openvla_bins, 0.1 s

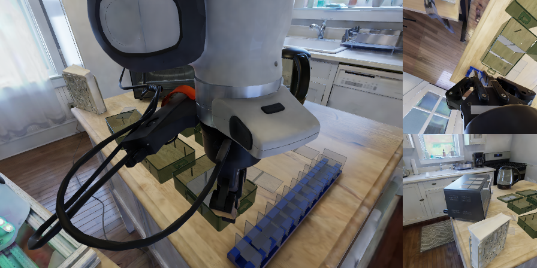R 47 119 334, 5 84 53, 34 -52 79, 22. Camera 384, -4 -84 -54

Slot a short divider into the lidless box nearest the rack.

134 128 128 128 137 135 64
